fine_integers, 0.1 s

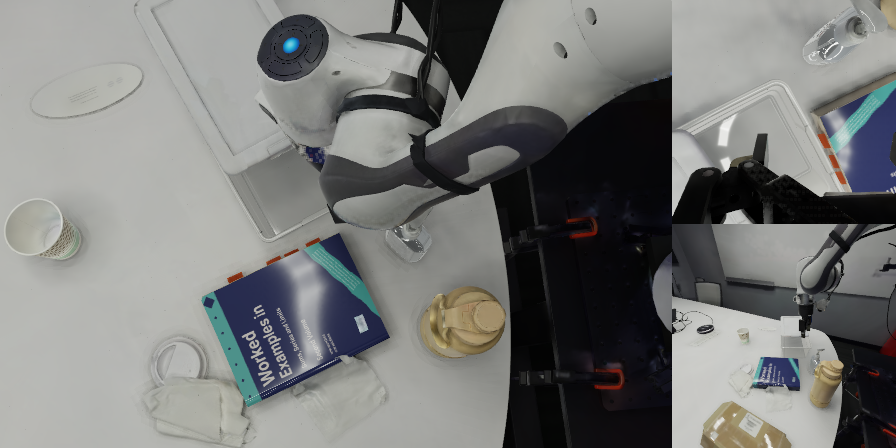R 458 -194 216, -17 10 -98, 9 99 9, 88. Camera 504 61 1130, -2 -21 -98, -99 10 0
45785,-19398,21615,-1151,-29632,-1429,8800

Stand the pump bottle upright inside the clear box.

42317,-17173,22726,2717,-30402,-906,8800
